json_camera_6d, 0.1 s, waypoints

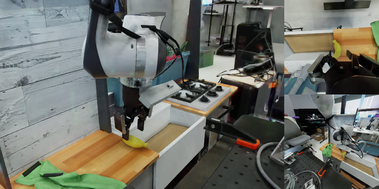R -26 117 734, -5 90 44, -64 31 -70, 61. Camera 434, 0 -93 -38
{"arm": {"position": [-0.026, 0.117, 0.734], "rotation": [0.764, 0.322, -0.559, -0.643, 0.307, -0.701], "gripper": 0.061}}

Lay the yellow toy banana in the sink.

{"arm": {"position": [-0.031, 0.131, 0.745], "rotation": [0.762, 0.335, -0.554, -0.643, 0.292, -0.708], "gripper": 0.062}}
